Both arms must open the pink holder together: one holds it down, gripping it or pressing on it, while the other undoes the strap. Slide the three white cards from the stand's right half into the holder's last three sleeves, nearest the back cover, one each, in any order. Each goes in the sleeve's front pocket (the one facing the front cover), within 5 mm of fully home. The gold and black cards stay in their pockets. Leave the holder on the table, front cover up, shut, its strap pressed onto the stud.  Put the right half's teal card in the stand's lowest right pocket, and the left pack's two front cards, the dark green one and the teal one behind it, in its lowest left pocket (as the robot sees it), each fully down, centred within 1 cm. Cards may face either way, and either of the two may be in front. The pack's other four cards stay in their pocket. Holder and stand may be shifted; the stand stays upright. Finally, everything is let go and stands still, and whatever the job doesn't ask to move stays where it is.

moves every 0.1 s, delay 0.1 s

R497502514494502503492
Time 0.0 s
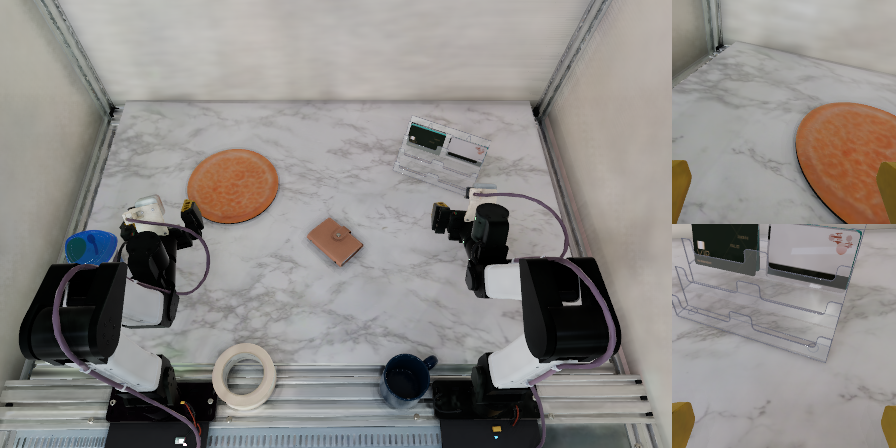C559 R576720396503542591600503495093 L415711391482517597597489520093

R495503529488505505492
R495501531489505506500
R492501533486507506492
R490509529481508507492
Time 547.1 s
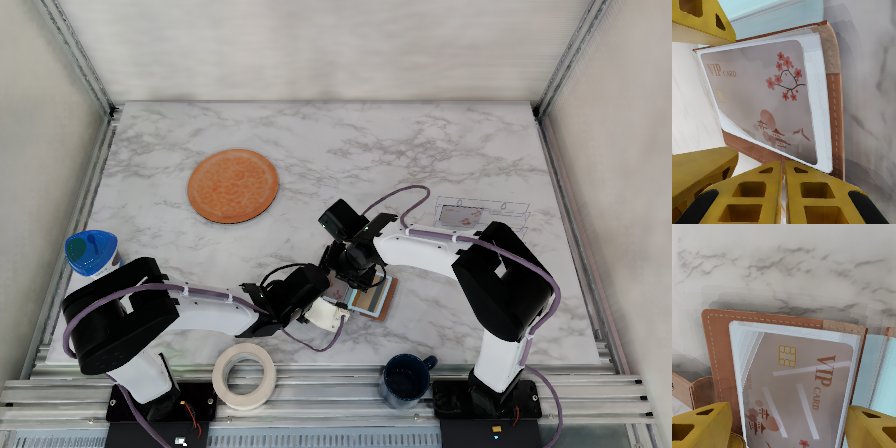C559 R507735360474596513590529467055 L498735357535573558456568441000

R501500500498502506500 L499516493496502504500
R501499500498502505500 L499516493496502504500
R501500500498502505500 L499516493496502503500
R501499500498502505500 L499516493496502503500
R501499500498502505500 L499516493495502504500
R501499500498502504507 L499516493496502504500
R501498500497502503500 L499516493496502503500
R501498500497502502514 L499516493496502504500
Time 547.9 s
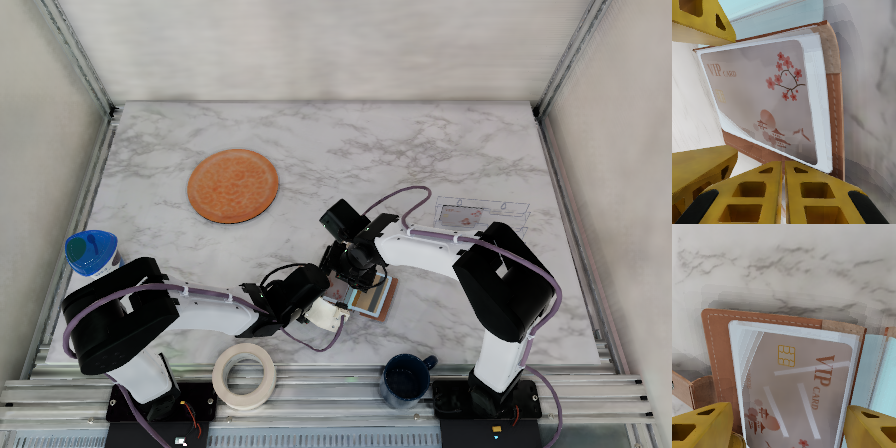C559 R507735360474596513590529467054 L498735357535573558456568441000

R500497501497502502500 L499516493495502504500
R501497501497502500496 L499516493495502504500
R504498501497502498489 L499516493496502503500
R502497503497502498495 L499516493496502503500
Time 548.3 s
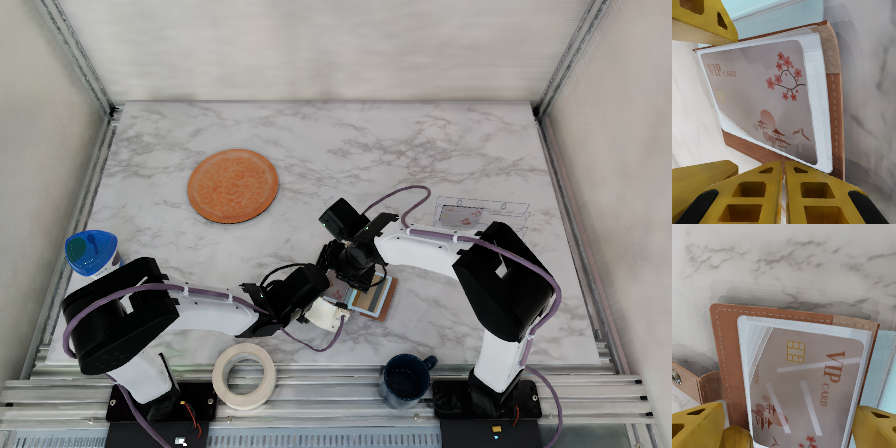C559 R506734359473596512590529467060 L498735357535573558456568441000

R499495504498502499500 L499516493496502504500
R498494505 L499516493496502504500
R497494505500502499500 L499516493496502504500
R497493505 L499516493496502503500
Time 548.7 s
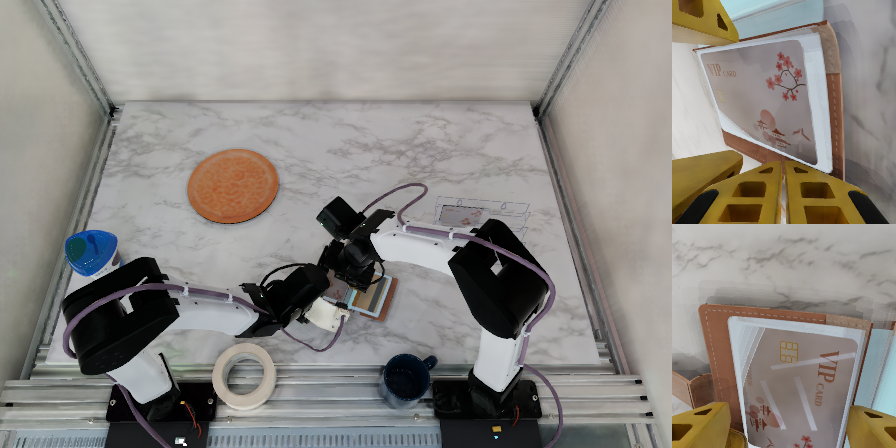C559 R506735359476597509590526466057 L498735357535573558456568441000

R496492506500502499500 L499516493495502503500
R496492506 L499516493495502504500
R496492506501503500500 L499516493496502504500
R496492507502503501500 L499516493496502503500
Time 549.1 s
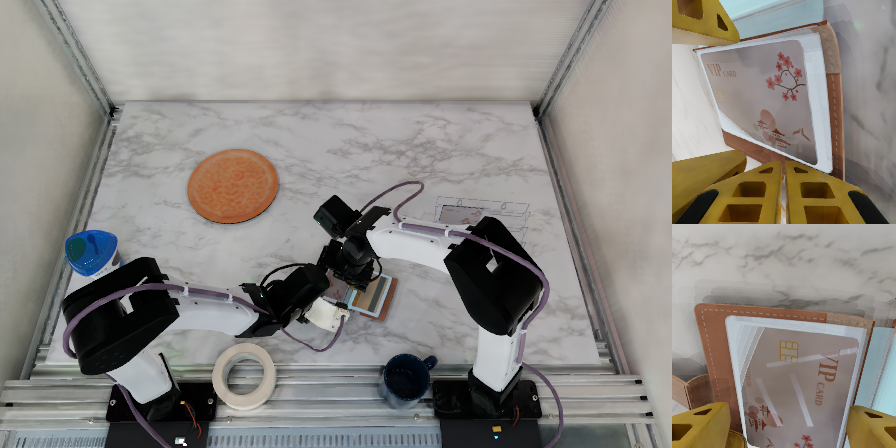C559 R506735359478597507591523466057 L498735357535573558456568441000

R496492507503503502500 L499516493496502503500
R497492507503503502500 L499516493495502504500
R497492507503503502500 L499516493496502504500
R496492507503502502500 L499516493496502504500
R497492507503502502500 L499516493496502504500
R497492507503502502500 L499516493495502504500
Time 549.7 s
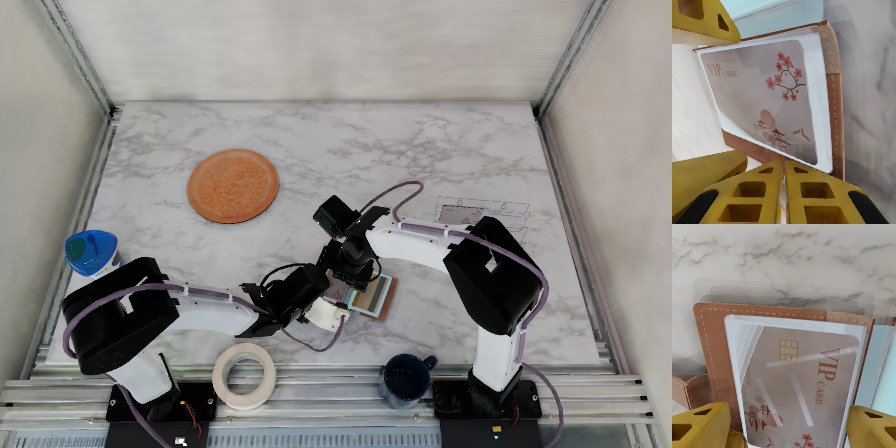C559 R506735359478597507591523465057 L498735357535573558456568441000

R498493506503501501500 L499516493495502503500
R498493506 L499516493496502504500
R498493506 L499516493496502504500
R498494505 L499516493496502504500
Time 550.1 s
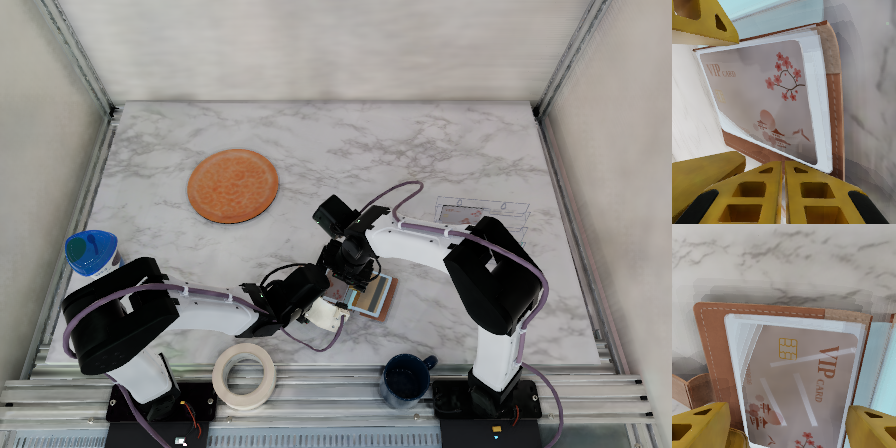C559 R506735359479597507591522464057 L498735357535573558456568441000

R497495505502500502500 L499516493495502504500
R497495505502500502500 L499516493495502504500
R497495505502500502500 L499516493496502504500
R498495505502500502500 L499516493496502504500
R497495505 L499516493495502504500
R497496504 L499516493495502504500
R498496505 L499516493496502504500
R498496504 L499516493496502504500
R498496504 L499516493495502504500
R497496504 L499516493495502504500
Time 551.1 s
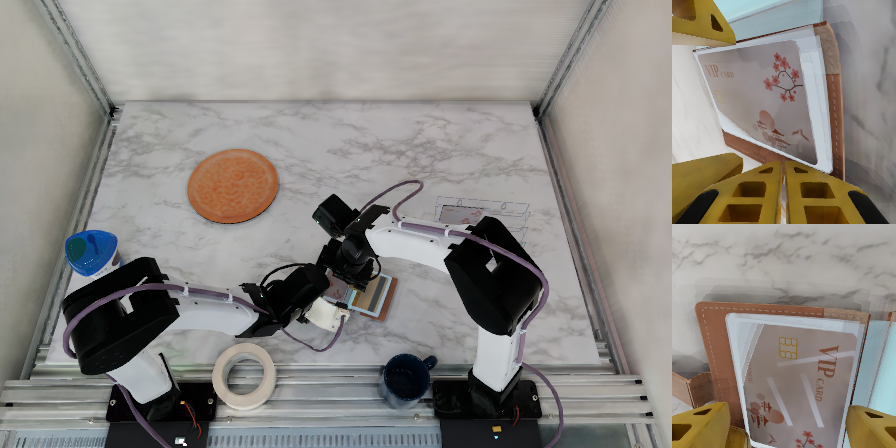C559 R506734359479597507591522464057 L498735357535573558456568441000

R497497503 L499516493495502504500
R498499502 L499516493495502503500
R498501502 L499516493495502503500
R498501502 L499516492495502504500
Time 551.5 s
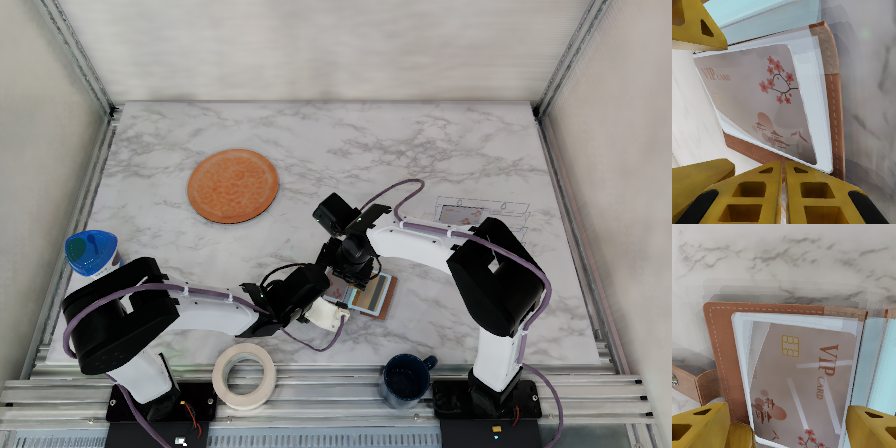C559 R506733359478597508590523464057 L498735357535573558456568441000

R498501501 L499516492495502504500
R499501501 L499516492495502503500
R501501500 L499516493495502503500
L499516493495502503500
R503501500 L499516492495502504500
R503500499 L499516492495502504500
R504500499 L499516493495502503500
R504499498 L499516493495502503500
R504499498501500501500 L499516492495503503500
R504498497 L499516492495503503500
R504497497500500502500 L499516492495503503500
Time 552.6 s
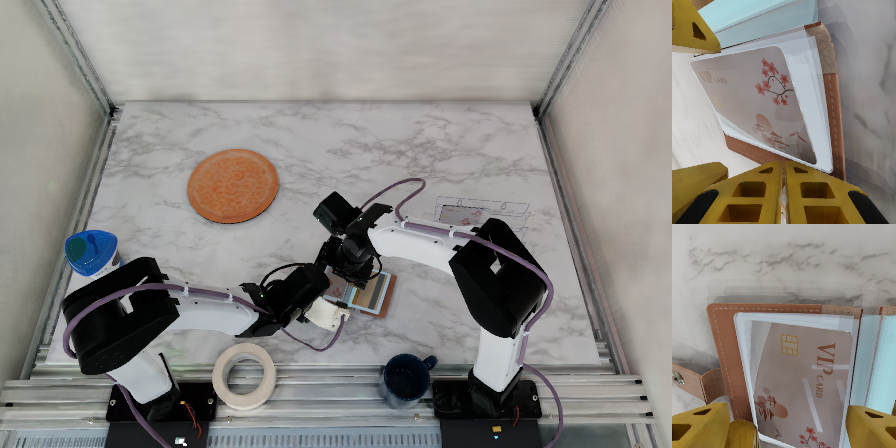C559 R505732361476597510590526464057 L497735357535573558456568441000

R508502493 L499516492495502503500
R514511486494500495500 L499516492495503503500
R516517483492500494500 L499516492495503503500
R516517483491500493500 L499516492495503503500
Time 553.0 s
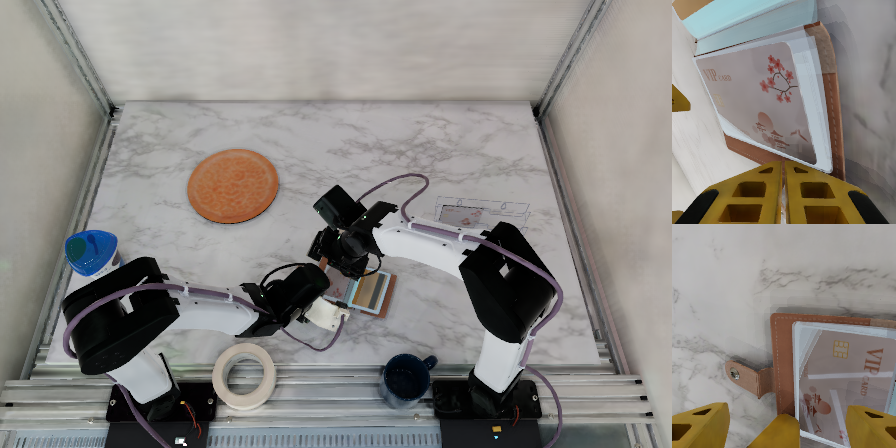C559 R501727364469593518587536467057 L497735357535573558456568441000

R516518482491500493500 L500516492495503503500
R516519482491500493500 L499516492495503503500
R516519482491500493500 L499516492495503503500
R517519481490500493500 L499516492495502503500
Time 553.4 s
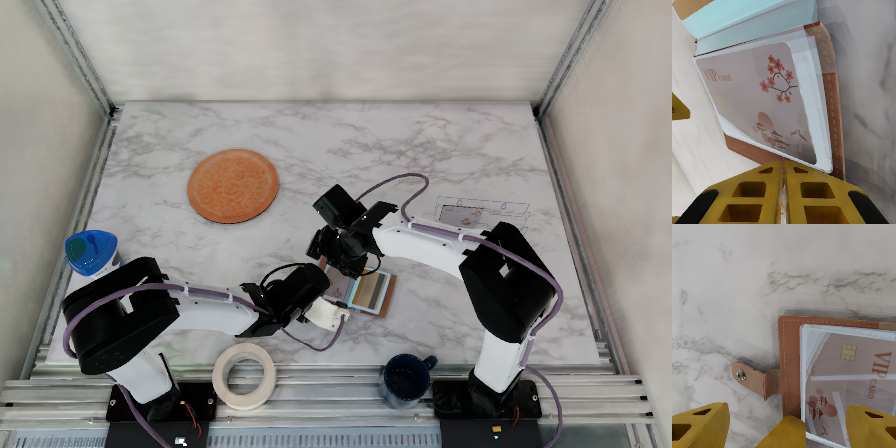C559 R501726365467593518587537467057 L497735357535573558456568441000

R518520480490500492500 L499516492495502503500
R518520480490500492500 L499516492495503503500
R519520481490500492500 L500516492495503503500
R519520481491500492500 L499516492495503503500
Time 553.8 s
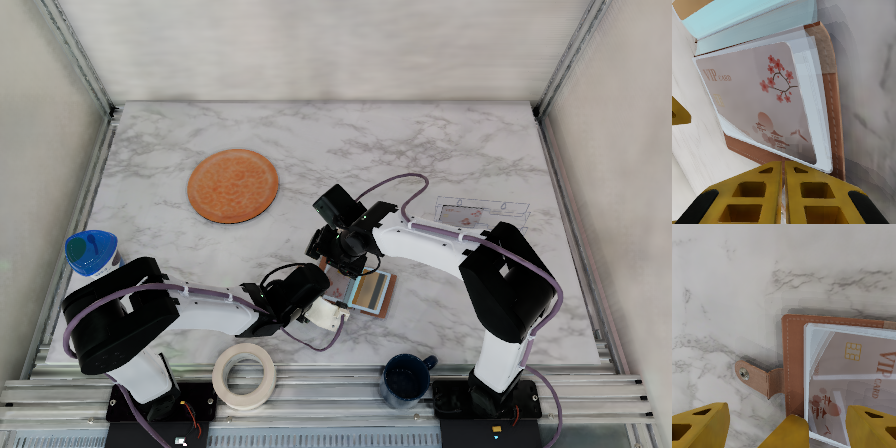C559 R500726365467593518587537467057 L497735357535573558456568441000

R517518484492500492500 L499516492495502503500
R512513489494500494500 L499516492495503503500
R507508494496500496500 L499516492495503503500
R504506498498500498500 L499516492495503503500
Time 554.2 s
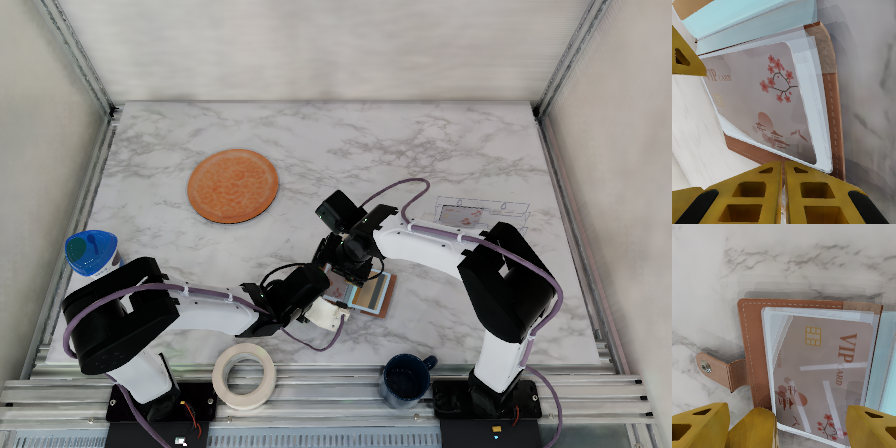C559 R504729361472595512589531465057 L497735357535573558456568441000

R502505499 L500516492495503503500
R501503500 L500516492495503503500
L499516492495503503500
L499516492495502503500
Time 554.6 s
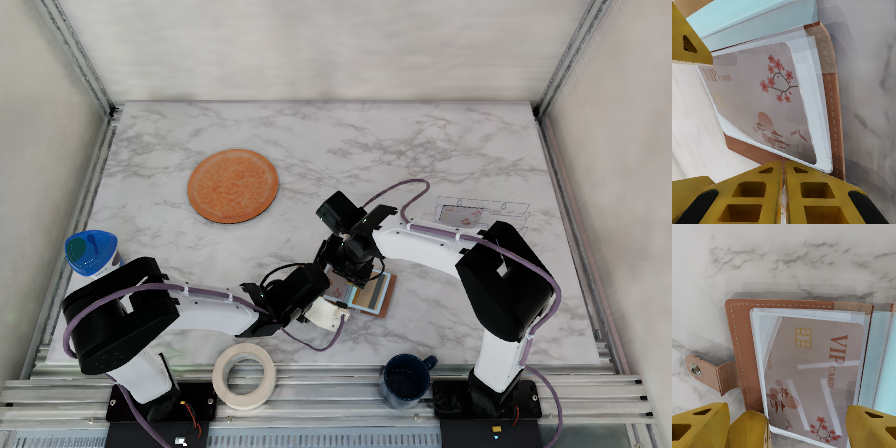C559 R505731360473596511589529465057 L497735357535573558456568441000

L500516492495503503500
L499516492495503503500
L499516492495503503500
R499501501 L499516492495502503500
R499503501500500499500 L500516492495503503500
R499504500 L499516492495503503500
R499504500499500499500 L499516492495503503500
R499503501 L500516492495503503500
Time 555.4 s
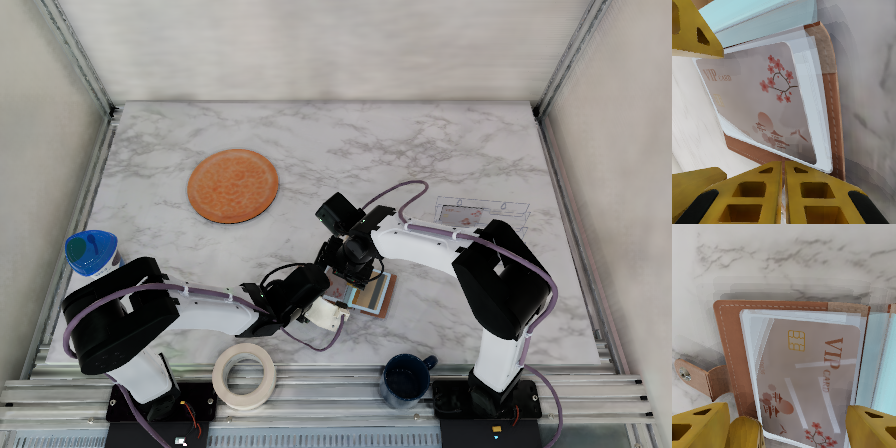C559 R505732360474596510589528464057 L497735357535573558456568441000

R498503502500500499500 L499516492495503503500
R498503502 L499516492495502503500
R498504502499500499500 L500516492495503503500
R497504502 L500516492495503503500
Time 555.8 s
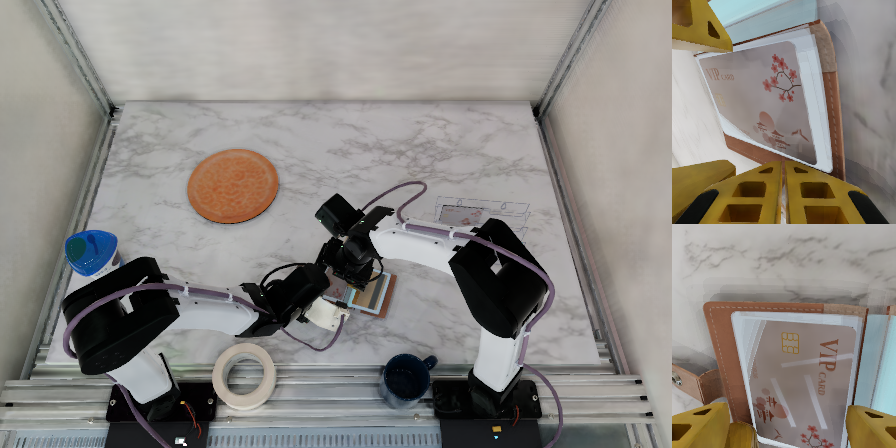C559 R505734360475596509589526464057 L497735357535573559456568441000

R497503503500500499500 L500516492495503503500
R496504503 L500516492495503503500
R496506503499500499500 L500516492495503503500
R496502504 L500516492495503503500
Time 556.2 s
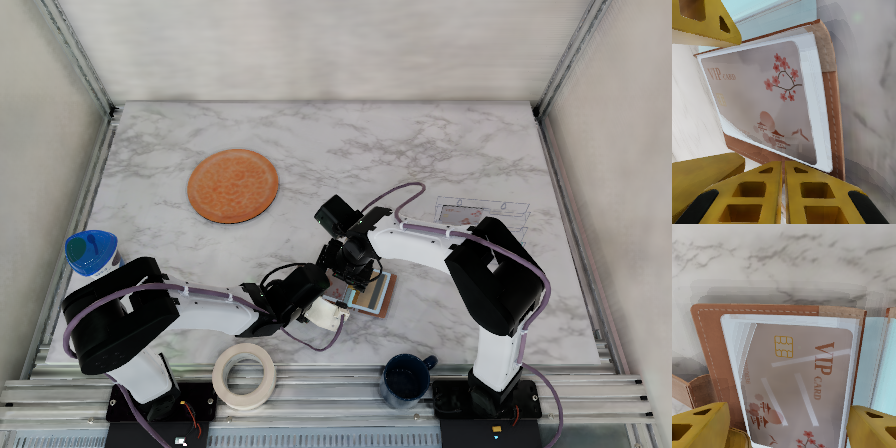C559 R505735359476597507590525464057 L497735357535573558456568441000

R496502503 L500516492495503503500
R497502503 L500516492495503503500
R497502503 L500516492495503503500
R496502503 L500516492495503503500
R496502503 L500516492495503503500
R496502503 L500516492495503503500
R496502503 L500516492495503503500
R497501503 L500516492495503503500
R498501502 L500516492495503503500
R499500502 L500516492495503503500
R500499502 L500516492495503503500
R500498502501500501500 L500516492495503503500
R500496502 L500516492495503503500
R499494502 L500516492495503503500
R500493502502500501500 L500516492495503503500
R498492503503500502500 L500516492495503503500
R497491504503500502500 L500516492495503503500
R496492504503500502500 L500516492495503503500
R495491504503500502500 L500516492495503503500
R493492505503500502500 L500516492495503503500
R492492505503500502500 L500516492495503503500
R492492505503500502500 L500516492495503503500
R493492505503500502500 L500516492495503503500
R493492505503500502500 L500516492495503503500
R493492505503500502500 L500516492495503503500
R494492505503500502500 L500516492495503503500
R494492506503500502500 L500516492495503503500
R494492505502500502500 L500516492495503503500
R494492505502500502500 L500516492495503503500
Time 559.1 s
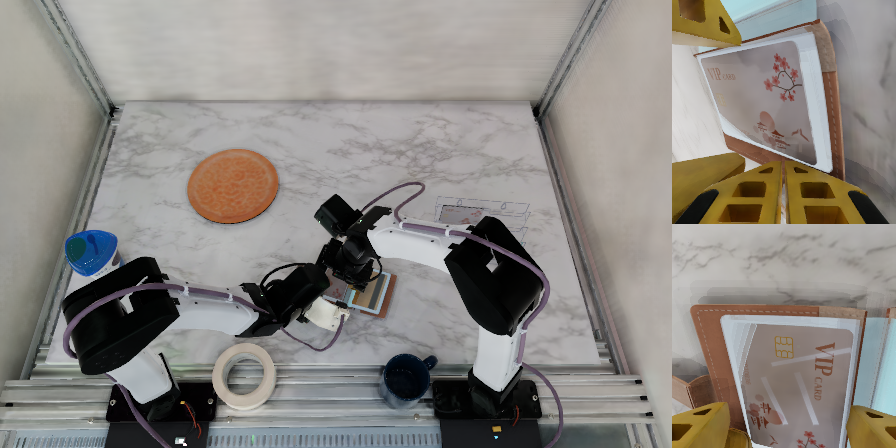C559 R505735359476597507590525463057 L497735357535573558456568441000

R494493505502500502500 L500516492495503503500
R494494505503500502500 L500516492495503503500
R494495505503500503500 L500516492495503503500
R493495505503500503500 L500516492495503503500
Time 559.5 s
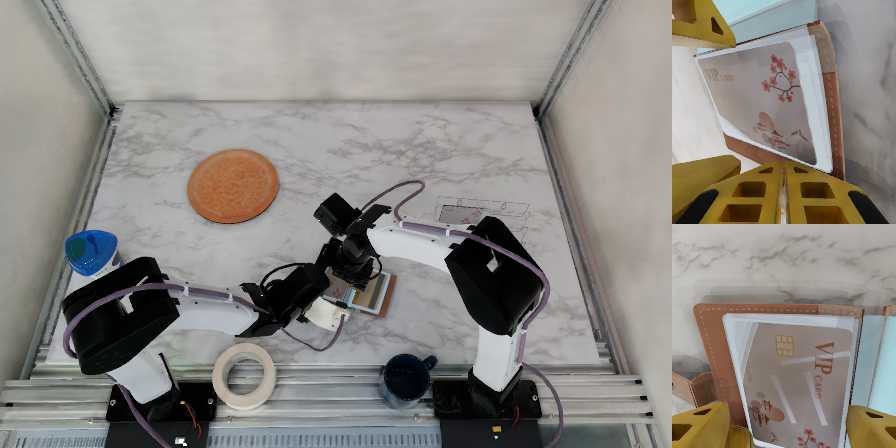C559 R505734359477597507590524463057 L497735357535573558456568441000

R494495505503500503500 L500516492495503503500
R494495505503500503500 L500516492495503503500
R494495505503500503500 L500516492495503503500
R494496504502500502500 L500516492495503503500
R494496504502500502500 L500516492495503503500
R496495503502500502500 L500516492495503503500
R499495502502500502500 L500516492495503503500
R503496499 L500516491495503503500
R505496498 L500516491495503503500
R506495497 L500516491495503503500
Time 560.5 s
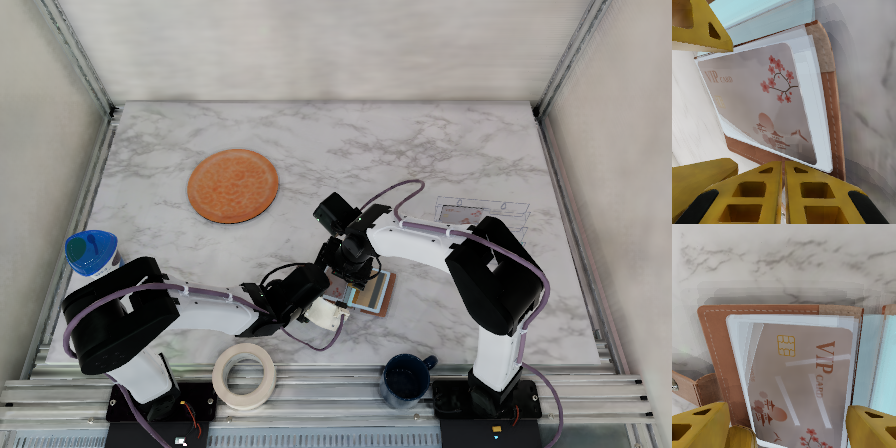C559 R505733360476597508590525464058 L497735357535573559456568441000

R508496496 L500516491495503503500
R508496496501500502500 L500516491495503503500
R513500490498500500500 L500516491495503503500
R519508483494500496500 L500516491495503503500
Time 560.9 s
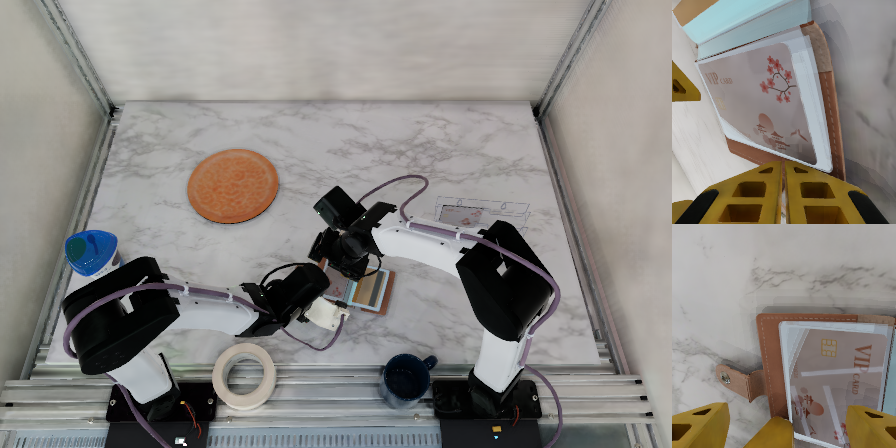C559 R501727364468593517587536466058 L497735357534573559456568441000

R523514479492500495500 L500516491495503503500
R524519477490500494500 L500516491495503503500
R524521477490500494500 L500516491495503503500
R522522479490500494500 L500516491495503503500
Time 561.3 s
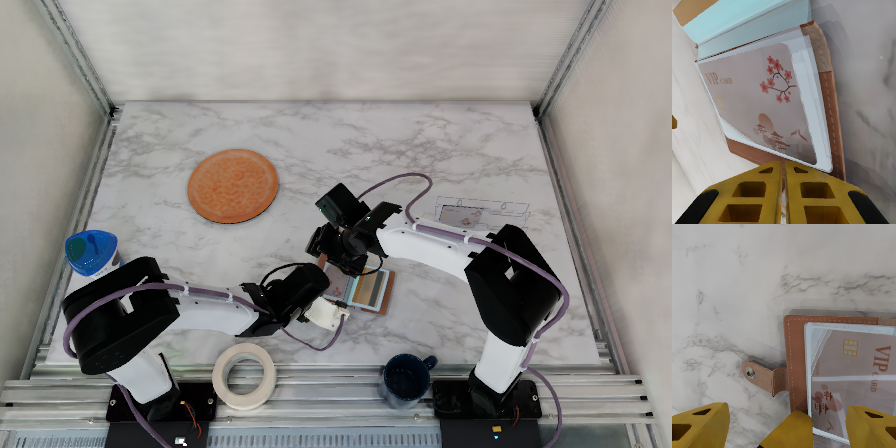C559 R500724365464591520585541468058 L497735357534573559456568441000

R521524479490500494500 L500516491495503503500
R520524479490500495500 L500516491495503503500
R520524479490500495500 L500516491495503503500
R522524478490500494500 L500516491495503503500
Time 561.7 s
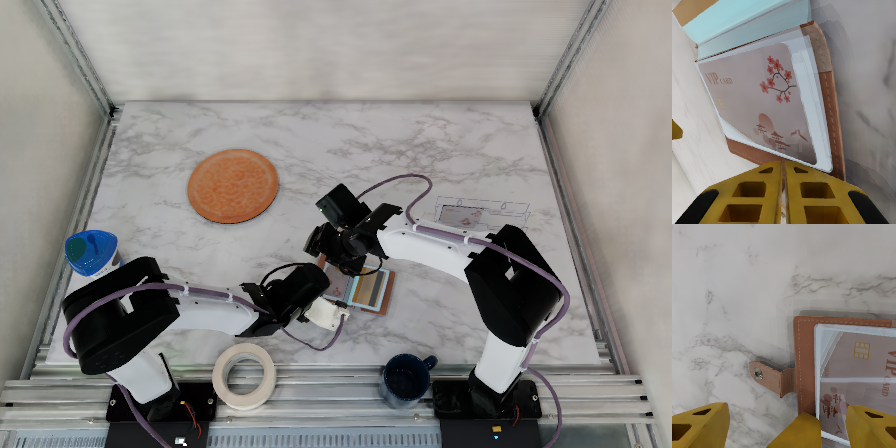C559 R499724366461590521584544469058 L497735357534573559456568441000

R523523478490500493500 L500516491495503503500
R524523478489500492500 L500516491495503503500
R525523478489500492500 L500516491495503503500
R525523478489500492500 L500516491495503503500
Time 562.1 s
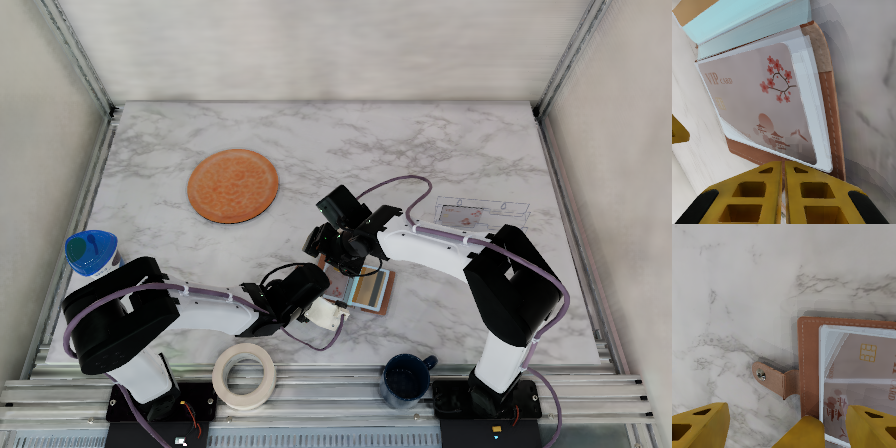C559 R498725366460589521584545469058 L497735357534573559456568441000

R522520479490500492500 L500516491495503503500
R518514484492501493500 L500516491495503503500
R513508490494501495500 L500516491495503503500
R510505493496501496500 L500516491495503503500
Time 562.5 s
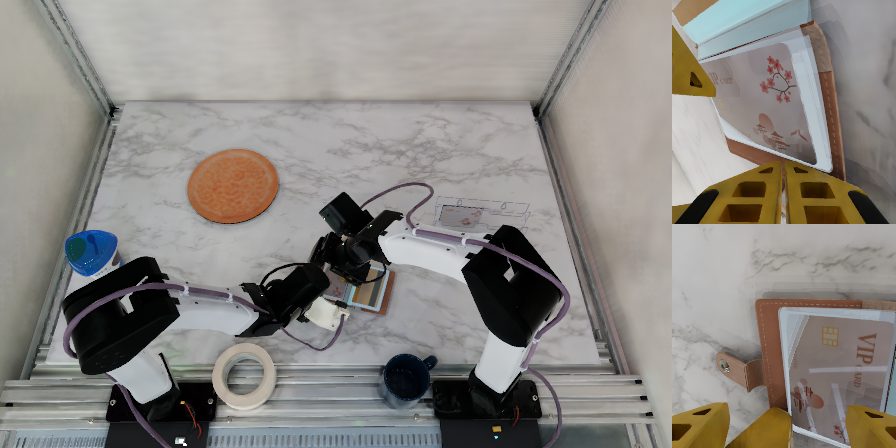C559 R502729361464592516586539467058 L497735357534573559456568441000

R507503496497501497500 L500516491495503503500
R504502498 L500516491495503503500
R502501499 L500516491495503503500
L500516491495503503500
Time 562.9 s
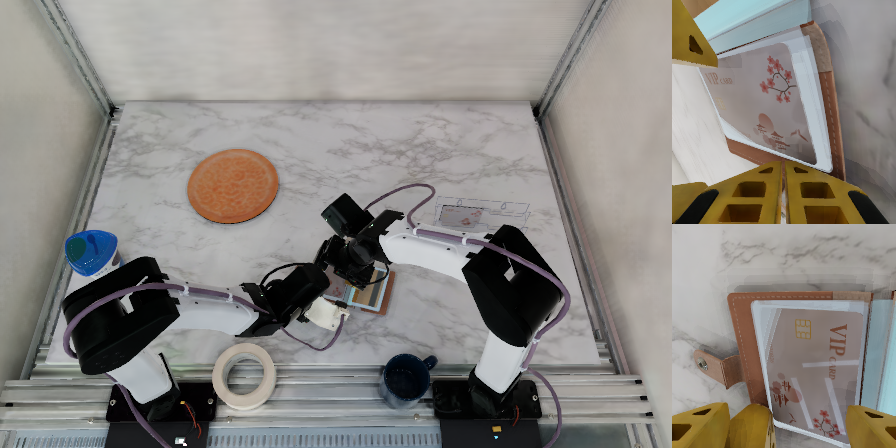C559 R504730360467593513587536466058 L497735357534573559456568441000

L500516491495503503500
L500516491495503503500
R499501502 L500516491495503503500
R498502502 L500516491495503503500
R497504502 L500516491495503503500
R497505502500500499500 L500516491495503503500
R496506503 L500516491495503503500
R495508503 L500516491495503503500
R495508503 L500516491495503503500
R495507503 L500516491495503503500
R495507503 L500516491495503503500
R495507503 L500516491495503503500
R495507503 L500516491495503503500
R495507503 L500516491495503503500
R495506504 L500516491495503503500
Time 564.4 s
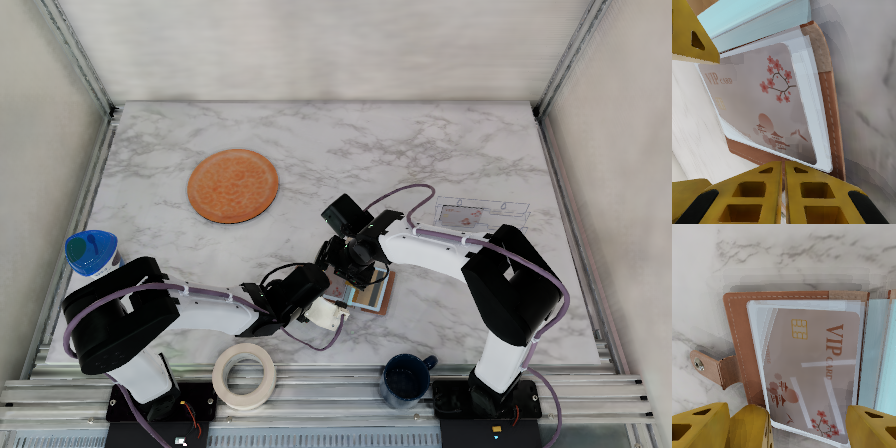C559 R504731360467594512587535465058 L497735357534573559456568441000

R496503505 L500516491495503503500
R495498505 L500516491495503503500
R495498505 L500516491495503503500
R496498504 L500516491495503503500
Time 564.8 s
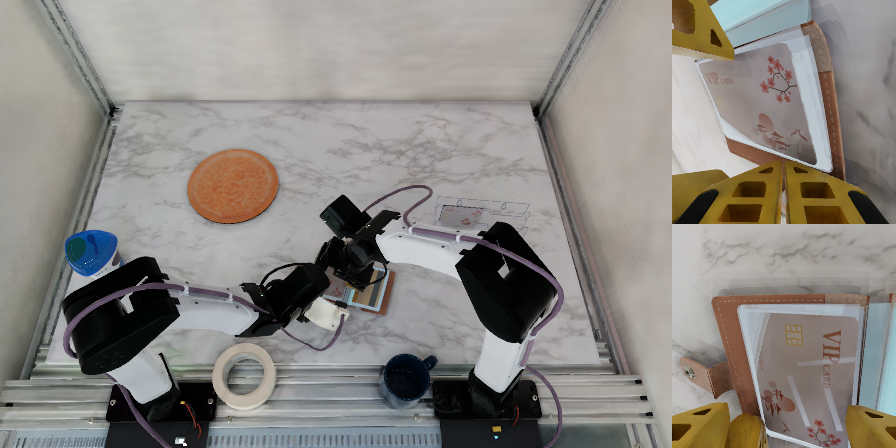C559 R504732360468594511587534465058 L497735357534573559456568441000

R498500501 L500516491495503503500
R500500500 L500516491495503503500
L500516491495503503500
L500516491495503503500
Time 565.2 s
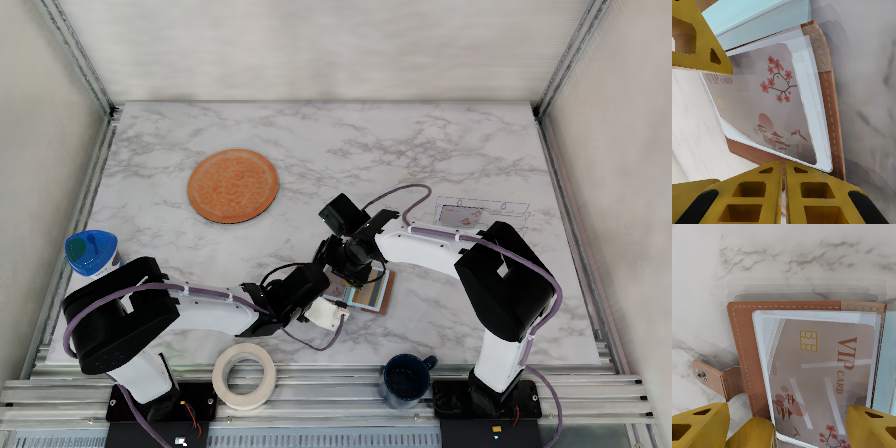C559 R503732361467594512587535465058 L497735357534573559456568441000

L500516491495503503500
R501500499499500499510 L500516491495503503500
R501500499499500499510 L500516491495503503500
R501501498499500499505 L500516491495503503500
R502501497 L500516491495503503500
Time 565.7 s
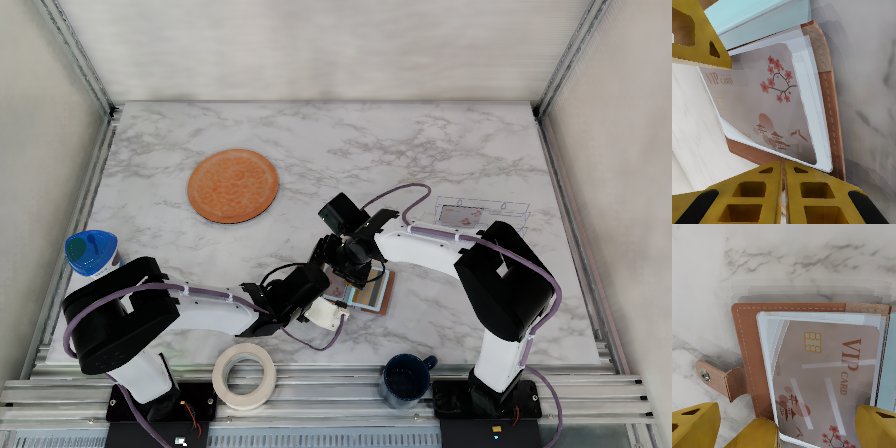C559 R502732361467593513587536465067 L497735357534573559456568441000

R503502497 L500516491495503503500
R503502497 L500516491495503503500
R502502497 L500516491495503503500
R502501498 L500516491495503503500
R502502498 L500516491495503503500
R501503499 L500516491495503503500
R500504499 L500516491495503503500
R500505499499500499500 L500516491495503503500
